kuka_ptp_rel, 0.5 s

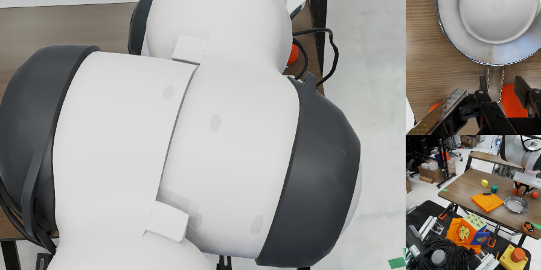R joints -16 40 3 -107 0 157 -14, 656 -143 52, 17 0 -99, 0 100 0, 38. Camera 88 -87 930, 47 0 -88, 1 -100 0

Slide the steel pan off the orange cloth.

PTP_REL {A1 0.43, A2 1.99, A3 -0.51, A4 0.99, A5 -0.11, A6 0.72, A7 0.45}
GRIP(38.4)
